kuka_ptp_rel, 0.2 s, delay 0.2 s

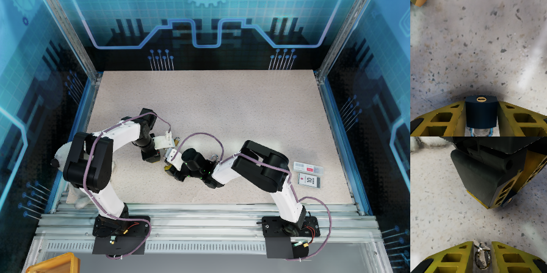R joints 61 120 52 38 -5 -4, 231 152 24, 33 81 -49, 93 -38 0, 12. L joints -14 98 56 -43 7 57, 282 212 17, 4 -13 -99, -95 -30 0, 24. Camera -177 -7 949, 51 1 -86, 0 -100 -1

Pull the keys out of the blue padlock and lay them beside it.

R: PTP_REL {A1 0.13, A2 0.09, A3 -0.15, A4 0.24, A5 0.11, A6 0.06}
R: GRIP(33.6)
L: GRIP(54.0)
